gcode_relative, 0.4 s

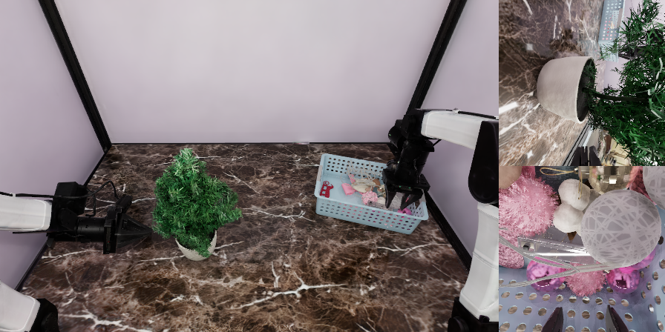R 350 -392 81, -15 5 -99, -21 -98 -1, 37. L 244 260 99, 20 -92 -33, 9 -32 94, 0. Camera -179 0 668, 76 1 -65, 1 -100 -1

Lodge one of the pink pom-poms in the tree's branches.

T1 G91 G1 X-7.0 Y2.1 Z-27.6 A0.0 B0.6 C-0.2 S36.6
T2 G91 G1 X0.0 Y0.0 Z0.0 A0.0 B0.0 C0.0 S0.5
